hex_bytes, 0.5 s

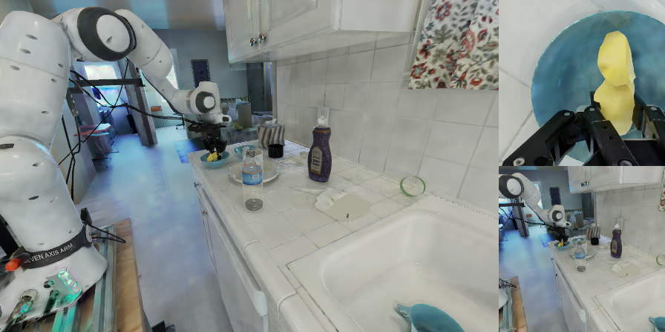R -189 339 959, -2 100 0, -87 -1 49, 33. Camera 376, -3 38 92, 100 7 0

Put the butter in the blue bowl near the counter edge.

8068037FD800800800A02
